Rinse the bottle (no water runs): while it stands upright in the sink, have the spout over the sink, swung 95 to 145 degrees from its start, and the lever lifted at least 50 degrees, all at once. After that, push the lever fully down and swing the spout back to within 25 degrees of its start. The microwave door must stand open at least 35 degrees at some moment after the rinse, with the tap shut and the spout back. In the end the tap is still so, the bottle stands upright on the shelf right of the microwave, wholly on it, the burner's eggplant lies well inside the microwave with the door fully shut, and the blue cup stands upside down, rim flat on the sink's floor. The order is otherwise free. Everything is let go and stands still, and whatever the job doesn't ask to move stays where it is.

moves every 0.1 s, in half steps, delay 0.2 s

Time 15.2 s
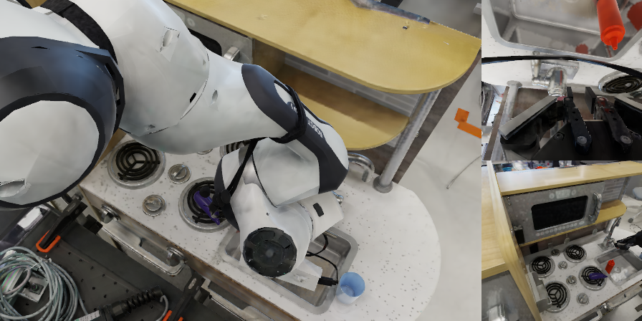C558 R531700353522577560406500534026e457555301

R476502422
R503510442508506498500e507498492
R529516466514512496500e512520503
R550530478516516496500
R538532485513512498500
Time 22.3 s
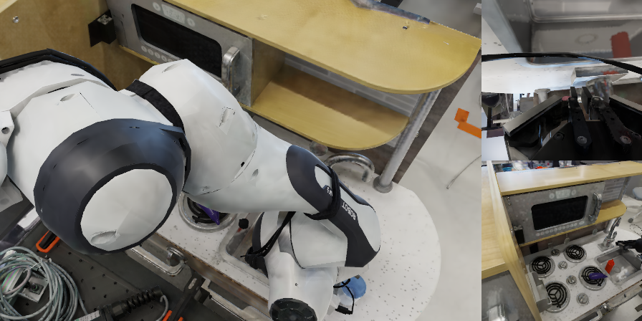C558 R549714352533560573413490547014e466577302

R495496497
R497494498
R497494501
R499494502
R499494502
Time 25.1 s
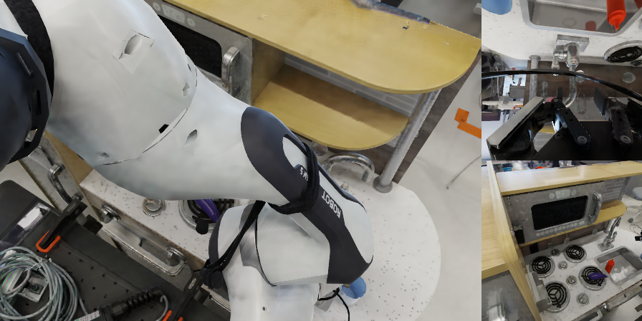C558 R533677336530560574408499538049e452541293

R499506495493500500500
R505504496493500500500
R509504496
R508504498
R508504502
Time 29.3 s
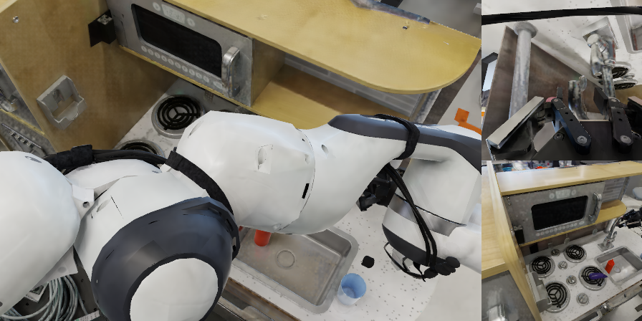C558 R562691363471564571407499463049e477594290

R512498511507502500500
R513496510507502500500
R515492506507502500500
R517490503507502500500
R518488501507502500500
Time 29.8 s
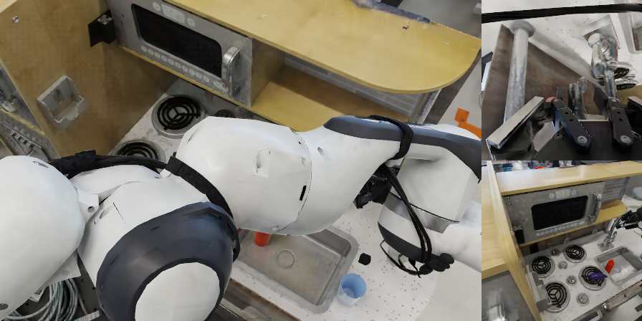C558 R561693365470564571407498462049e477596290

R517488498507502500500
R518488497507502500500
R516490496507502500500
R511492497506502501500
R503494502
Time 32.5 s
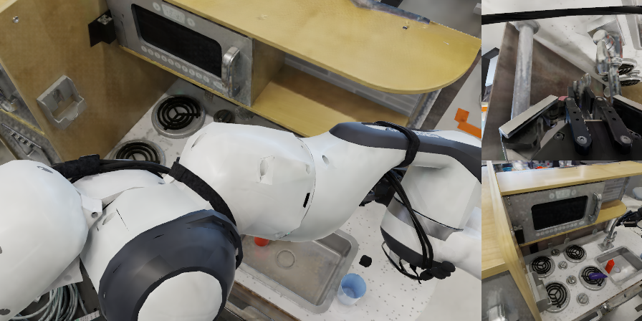C558 R563692363473561574406500466021e477593291

R425502410482544494514
R403502407479548497500
R382504416478550499500e415330536
R364504431480552502496e413342526
R363498465483548502490
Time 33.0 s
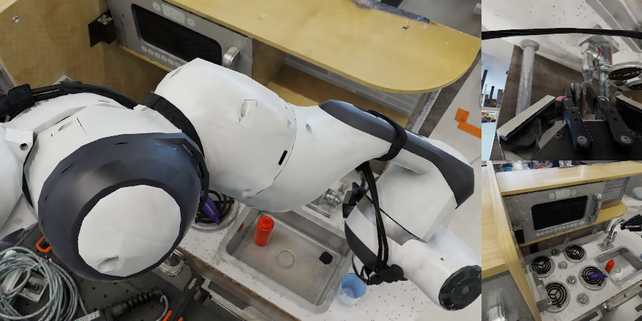C558 R558693353495568574400500492035e469575298

R371492492486540501490
R388488507488530500500
R411484514489524498500
R433484512491518499500
R449486512494514499500
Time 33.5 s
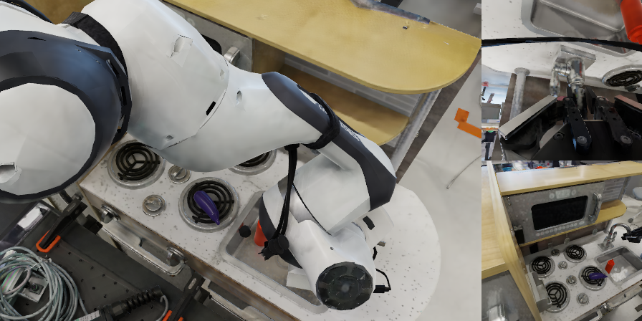C558 R540695350514574566402499521024e457559304

R461486512494510499500
R466488511494508499500
R468490512494508499500
R467490513496508500500
R466492515496508500500
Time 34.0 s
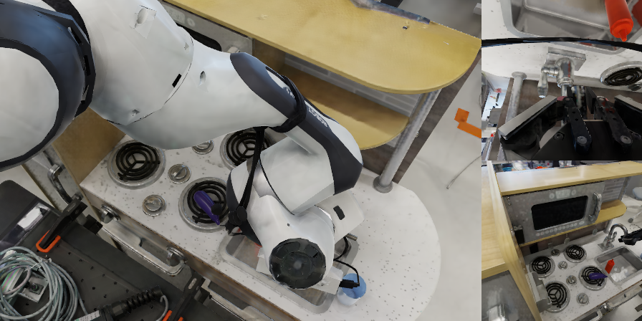C558 R535694351519576563405499530024e451555306

R470492513496504500500
R473490510
R480490507
R483490506
R484490504
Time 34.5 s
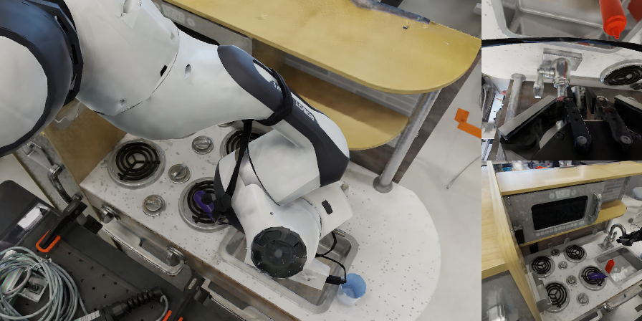C558 R533694353522576561406500534024e449554307

R484490504
R485492505
R491492504
R495496501
hold
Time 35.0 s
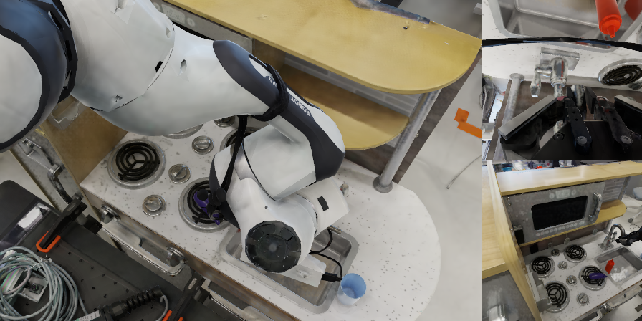C558 R531693354522577560406500535024e449553306

R502502497
R502504497
R504504498
R503502499
hold
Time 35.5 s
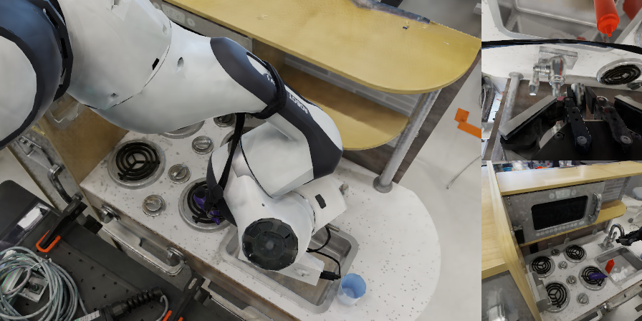C558 R531693353522577560406500534024e448552306

hold
hold
hold
hold
hold
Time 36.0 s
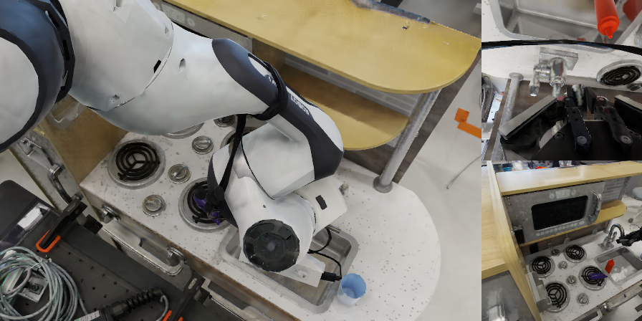C558 R531693353522577560406500533024e449552306

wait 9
R491502472500500500508
R479502444500500500508
R474502432500500500506
R505496436504492500468
R539488449508484498468
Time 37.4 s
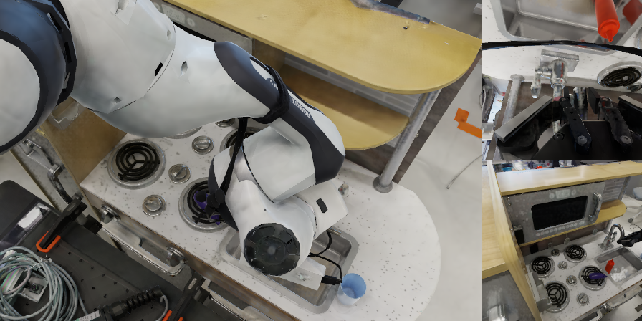C558 R530695349521578559406500534032e450552304

R548484465509482496468
R568488482510480494476
R579496499510478494485
R590506512509476496494
R571516513505482496500
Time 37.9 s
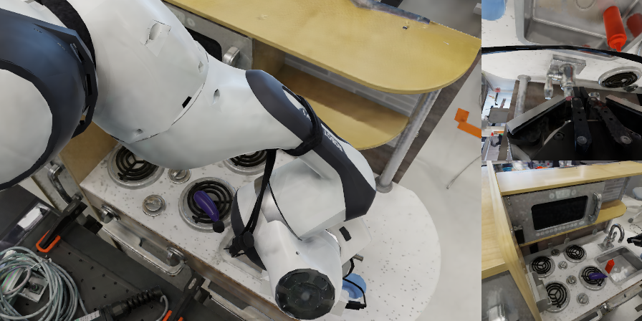C558 R538691342516574566403499524000e456553300

R567524532504484498500
R561526554503484499500
R554524559502486501500
R544524576500490500500
R532526585
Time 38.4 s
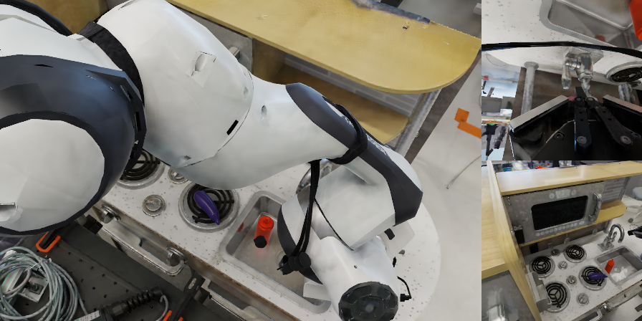C558 R551691349510570571401500513000e462560299

R520524574
R514526580
R514526584
R514524572494500499500
R511524550494500499500
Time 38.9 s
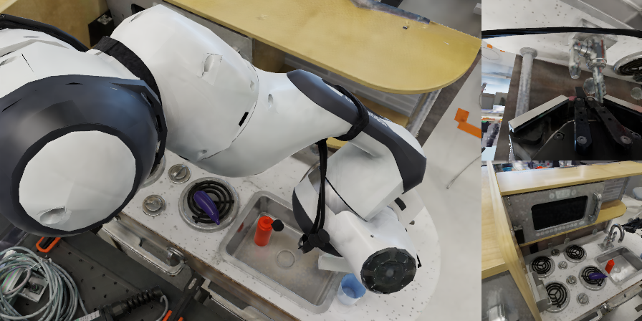C558 R554691361508568573401499511000e463567302

R508522526494502499500
R507534508494502499500
R507546500494504499500
R502544485497512501500
R499540474502522501500
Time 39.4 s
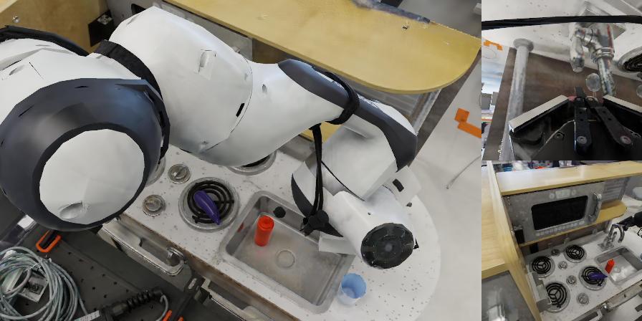C558 R554693366507569572401499511000e463570303

R495530465508532502500
R488524456511536502500
R482524451511536502500
R477520448511538502500
R480520451511542502500
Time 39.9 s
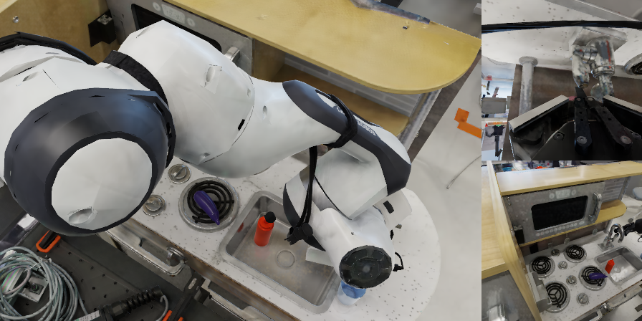C558 R554700361516566573404495526000e464572303

R483522453511544502500
R482528460501532498500
R481532466493520496500
R483526474491510495500
R488526481490506494500
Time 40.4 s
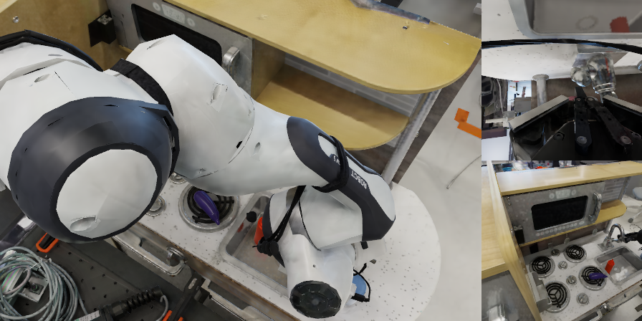C558 R552706354530563572411490545000e465571303

R491528483490504494500
R494530487489504496500
R494532490489504496500
R495534493490502494500
R499534495490502494500
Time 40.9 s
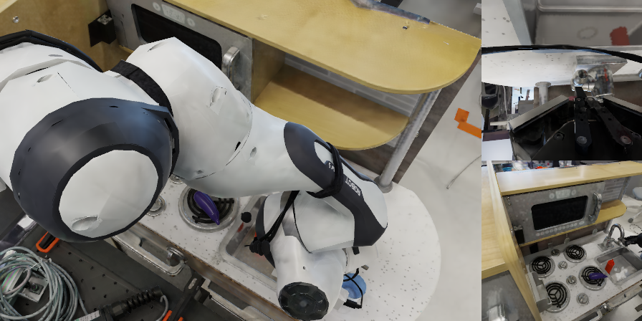C558 R551709352531565570412492547000e464572303

R502536497490502494500
R504532500490504494500
R504526500491504495500
R503522502492502493500
R504518500492502493500
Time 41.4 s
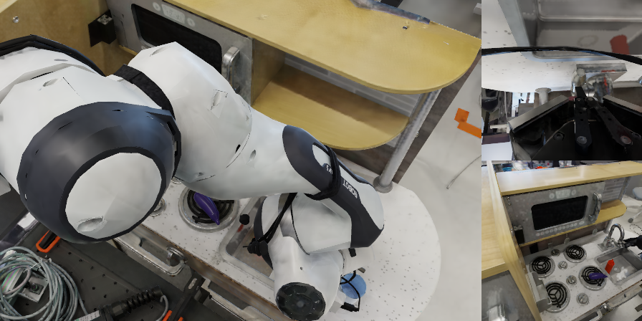C558 R550712351531566569412493547000e465574303

R504516500492502493500
R504516498492504493500
R503514499493502496500
R501512498
R503506499
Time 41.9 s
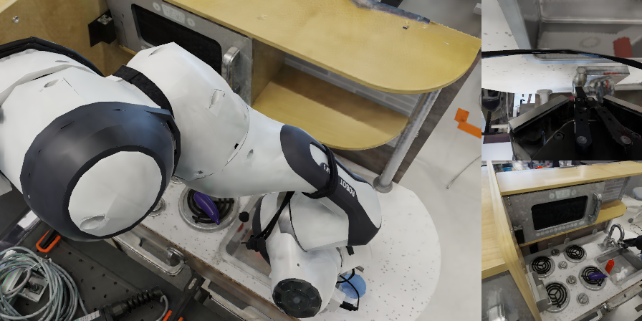C558 R550713352533567567412496548000e464575304

R504506498
R504506498
R504506498
R501506498
R486474471500500500540
R470444444500500500540
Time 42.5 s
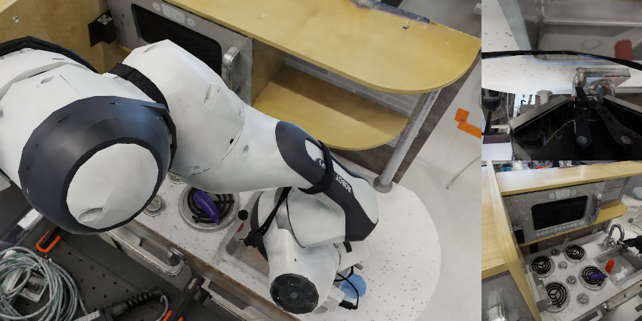C558 R550713352533567566412497548000e463574305

R447416423499498502540
R425386418499496502537
R399384442495486504529
R378394467492478507520
R366410488490474510512
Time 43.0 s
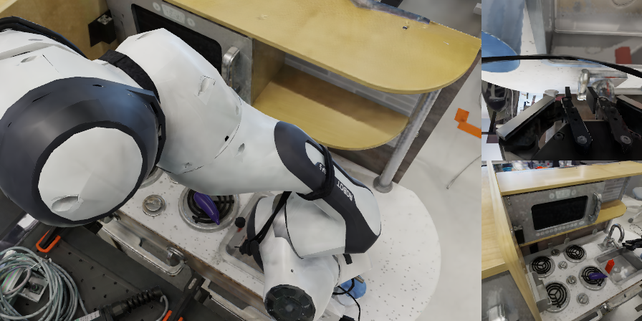C558 R548706341535570562412501548036e460566304

R385432515490476510500
R413448531491480508500
R439460539493484508500
R454470536493490508500
R463478520495494509500
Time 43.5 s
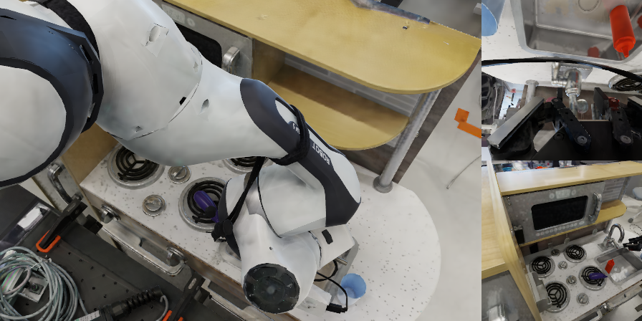C558 R534696345526575561407503536049e453553303

R477482517498496508500
R486482517500498507500
R491484516502498508500
R493486517502500508500
R493488517500500507500
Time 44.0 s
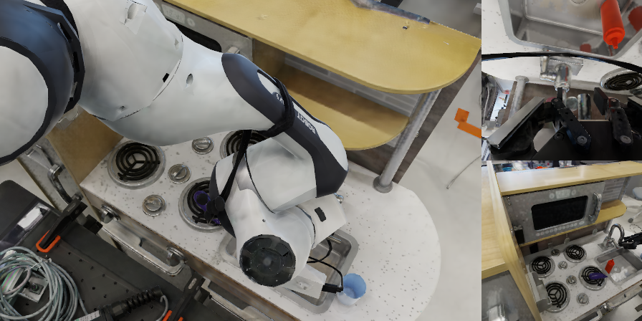C558 R532695349524576560406503534049e450552305

R493490517500500507500
R492494518500498507500
R490496513500498507500
R490498506499498506500
R490500501499498506500
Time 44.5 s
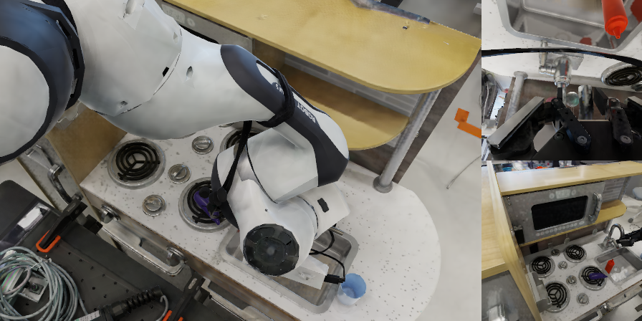C558 R533693353524576560406503534049e450552305

R489502498499498506500
R488502497499500506500
R488502497499500506500
R489500498499500506500
R492498498
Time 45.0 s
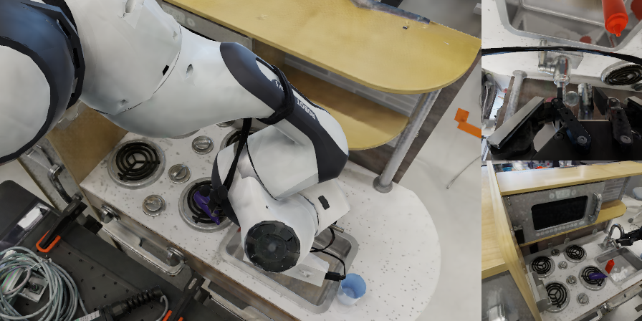C558 R532694353523577560406502534049e450552305

R497496498
R499494497
R499494497
R499494497
R498494499
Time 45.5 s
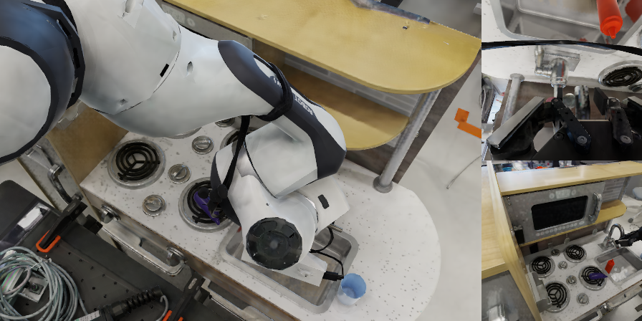C558 R532694353522577559406501534049e450552305

R498494499
R499492502
R497494501
R497496501
R497498498
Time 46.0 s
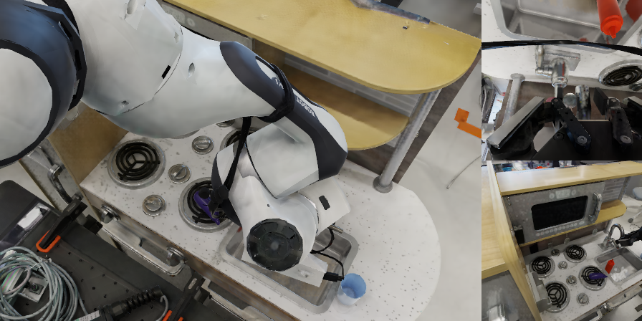C558 R532693353522577560406500534049e451552304

R498500496
R496500495
R498500496
hold
hold
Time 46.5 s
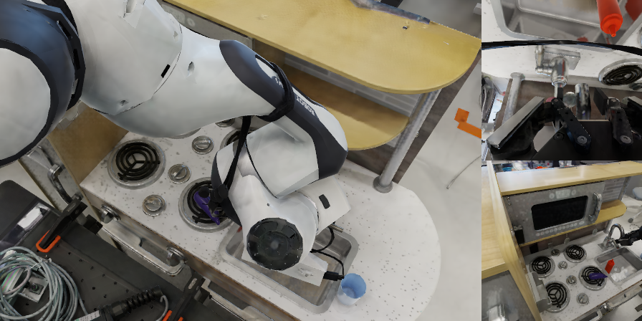C558 R532693353522577560406500534049e451552304

hold
hold
R521500487505484499477
R544500472508468498477
R568498470515458497480
R590500471518454497489
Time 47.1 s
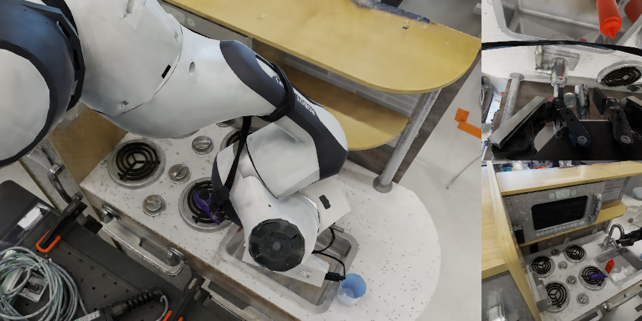C558 R532693352518577561404500528037e453552302

R601506489520452498500
R602518508517450498500
R596528530514448499500
R590534547513448501500
R579538564512448503500
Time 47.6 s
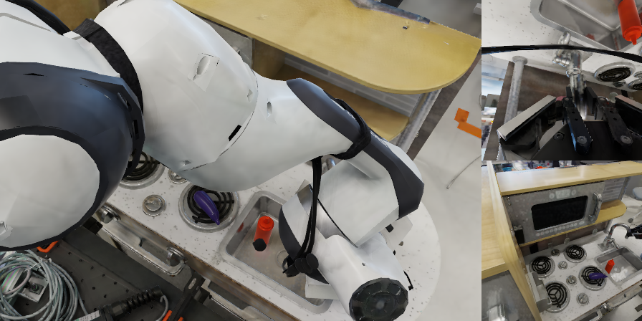C558 R548688346500569572400501499026e465559295

R567542568510452506500
R549544563508460507500
R534544561503468506500
R520542558500476507500
R512536555499482509500
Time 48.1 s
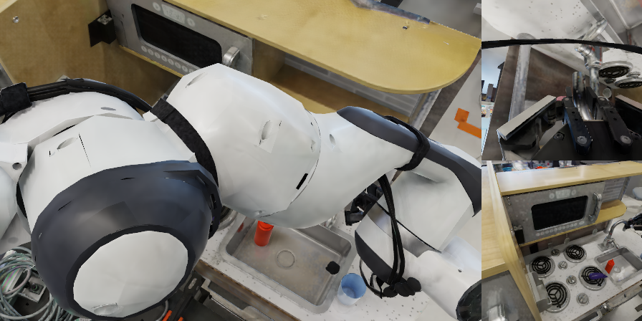C558 R560688354482563575403503475026e475575291

R506532550499484509500
R501528542499486509500
R498528536500486507500
R496528535500488507500
R494526534499488506500
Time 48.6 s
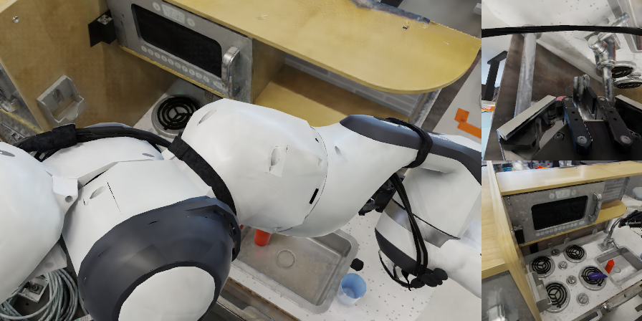C558 R564689360477563575405503469026e478586289

R494526531498490508500
R490526526498490508500
R488524521498492508500
R487524515499492506500
R486524513499494506500
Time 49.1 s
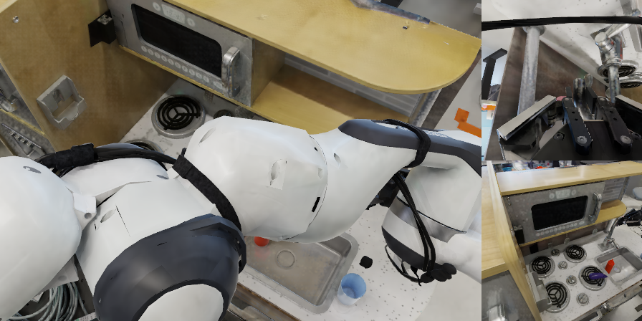C558 R565690363475562574406503466026e479592288

R486524513499494506500
R486522513499494506500
R485520514499494506500
R488512516498494503500
R494502518
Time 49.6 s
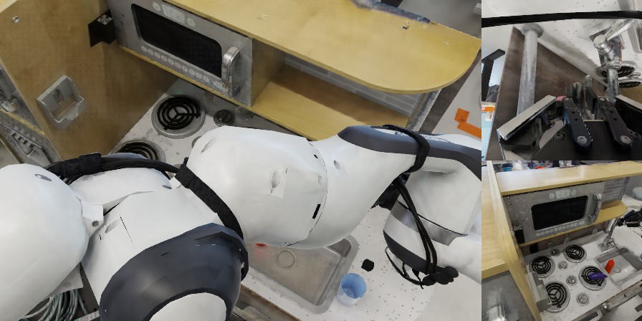C558 R564693362473562574406500465026e479595287

R498494515
R499492509
R501494503
R503496499
hold
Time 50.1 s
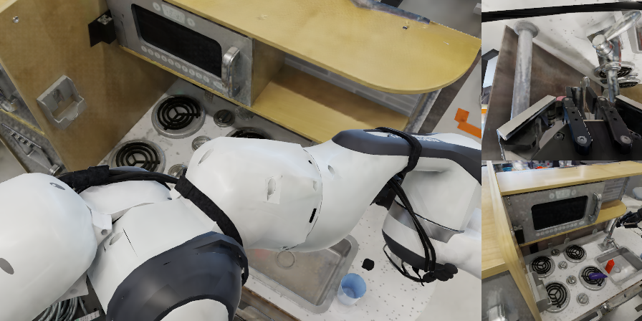C558 R563693365471562573407499463026e479599286

hold
hold
hold
R508472466500502500518
R518444429500502500518
R490454421502506501534
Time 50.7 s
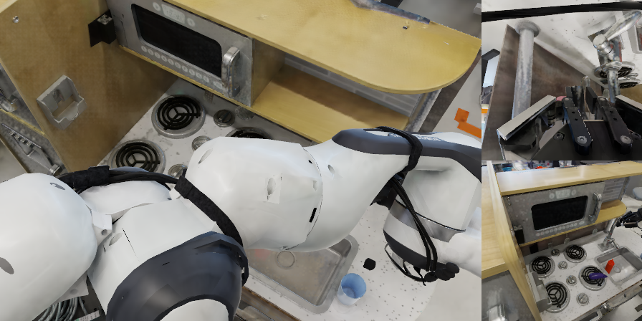C558 R564693364471562573407500463028e479597286

R458468425504510500525
R422492439504510500517
R394512460504510500508
R382522476505512499500
R380526484505514496500
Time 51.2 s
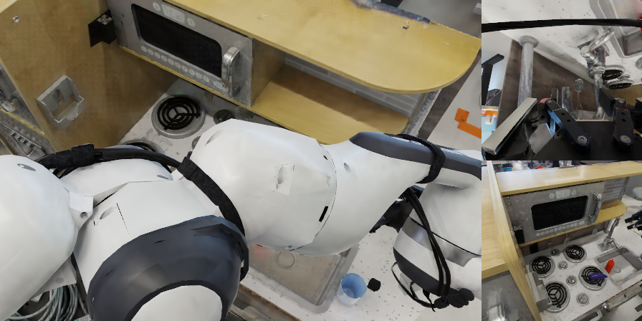C558 R561691351472563572406498466062e479587288

R405516489505512496500
R408514491505512496500
R408514491505510496500
R404522491505510496500
R421516494503508495500e479440504
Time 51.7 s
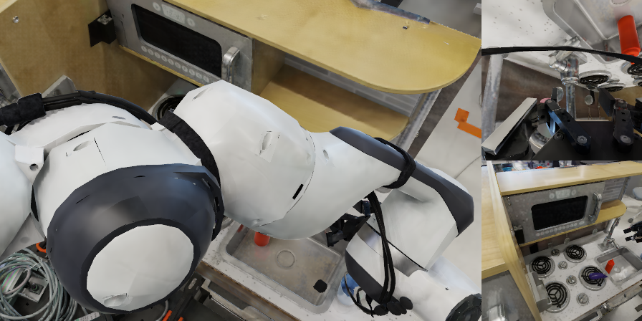C558 R546698348475563574405497470062e474577293

R417520496503508495500e479446504
R413520498504506493500
R408522500504506493500
R419518500501506494500
R426514501501506494500
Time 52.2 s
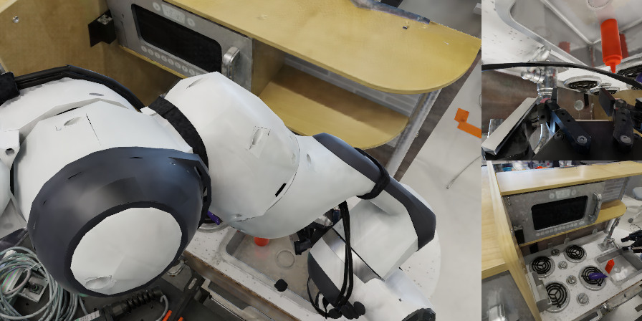C558 R533704347476562575404497471062e472573295

R435510502501504494500
R440508500501504494500
R447506500501504494500
R452504500500504493500
R458502501500504493500
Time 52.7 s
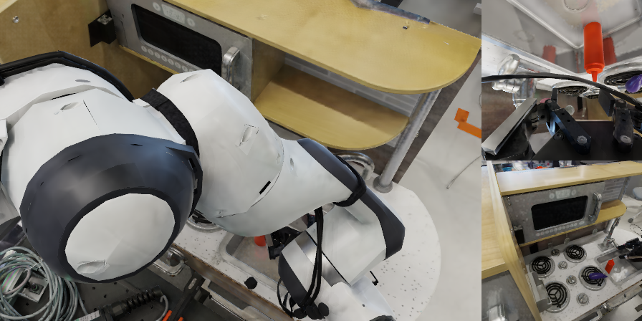C558 R523709347476561575404497472062e470571296

R461500500500504493500
R462498501500504493500
R463498500501504494500
R463500500501504494500
R468498500499502495500e480478514
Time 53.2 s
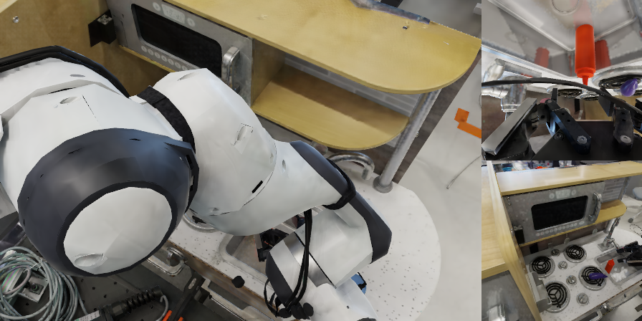C558 R519711347477561575404498472062e469571297

R472494500499502495500e480478514
R477492500499502495500
R478492501501502494500
R480492498500504496500
R481492496
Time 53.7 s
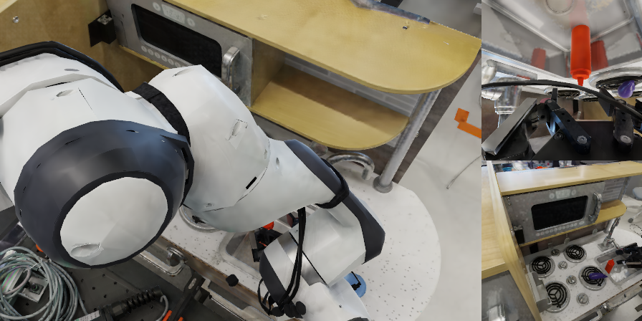C558 R518711347477562575404498472062e468571298

R482492494
R487494495
R492496498
hold
hold
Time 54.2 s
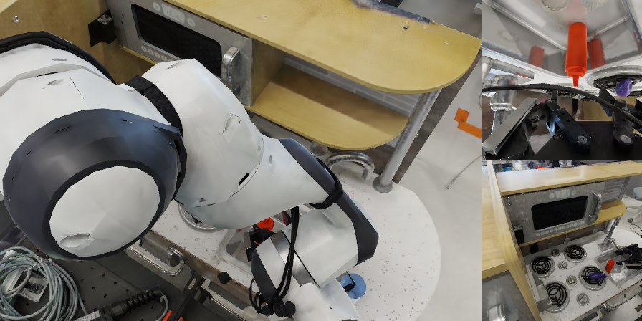C558 R515710347479562576404499474062e467569299

R502504501
R503504502
R503504502
R503504502
R503504502
R503504502
R503504502
R503504502
R503504502
R503504502
R503504502
R503504502
R504504500
R503504499
R503504499
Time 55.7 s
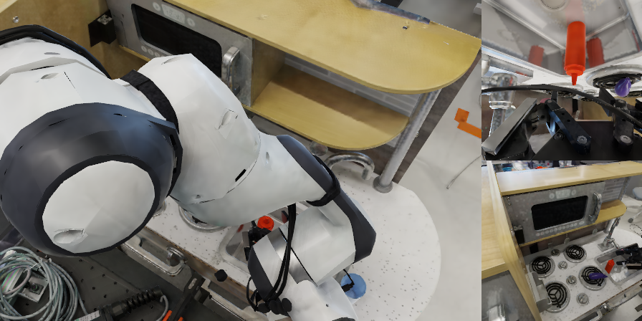C558 R515710347479562576403500474062e466568299

hold
hold
hold
hold
hold
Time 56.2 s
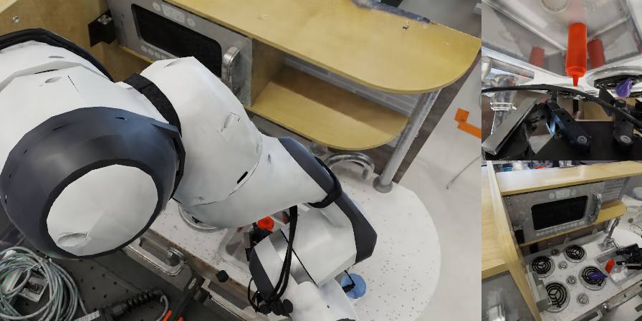C558 R516710347480562576403500474062e467569299

hold
R497528505
R494558510
R494558510
R495562513
R500558516
R504546516
R505538515e494542518
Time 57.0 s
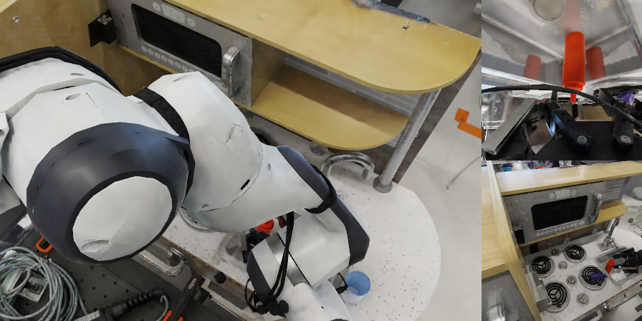C558 R514720349478562576403498474062e468576300

R506526510e490532517
R505518507
R502510504500496496500
R501504503500496496500
R501500503500496496460
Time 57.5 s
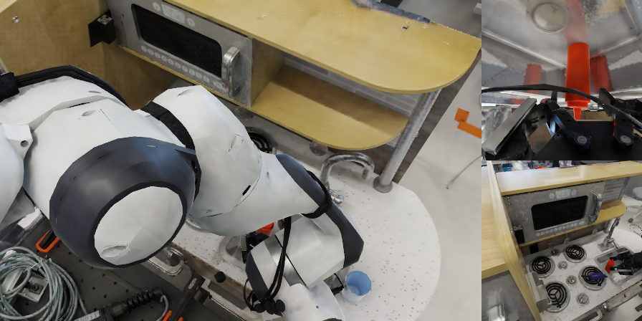C558 R514724351479562576403498475062e468580301

R499500502500496496460
R497500501500496496460
R497500501501496498460e485508519
R495500501501496498460e487506515
R496500500500498500466
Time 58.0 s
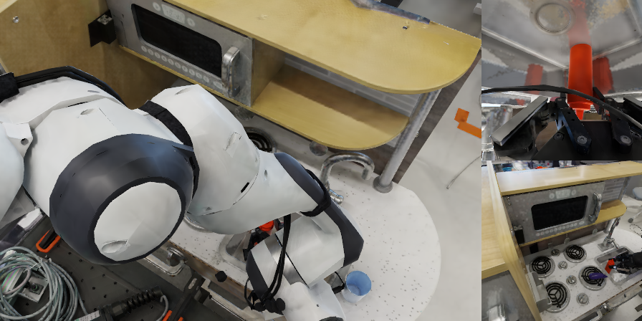C558 R515724351480562576403500474034e467581302

R497464498500500500467
R498426496502500501467
R498390496502502501467
R496360495
R488344493
